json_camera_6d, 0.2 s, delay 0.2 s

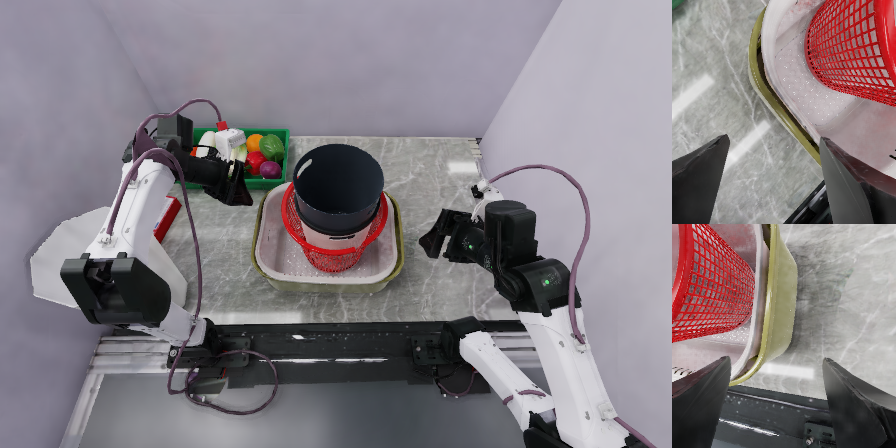R 227 35 681, -27 -34 90, 94 12 32, 75. L -235 -75 762, 58 6 81, 74 38 -56, 74. Camera 864, 2 -51 -86
{"right": {"position": [0.227, 0.035, 0.681], "rotation": [0.217, -0.934, -0.283, 0.938, 0.120, 0.325], "gripper": 0.075}, "left": {"position": [-0.235, -0.075, 0.762], "rotation": [0.343, -0.922, -0.181, 0.735, 0.383, -0.559], "gripper": 0.074}}

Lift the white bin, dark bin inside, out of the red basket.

{"right": {"position": [0.215, -0.005, 0.657], "rotation": [-0.063, -0.899, -0.434, 0.789, -0.311, 0.530], "gripper": 0.081}, "left": {"position": [-0.232, -0.062, 0.720], "rotation": [0.411, -0.822, -0.393, 0.548, 0.568, -0.614], "gripper": 0.083}}
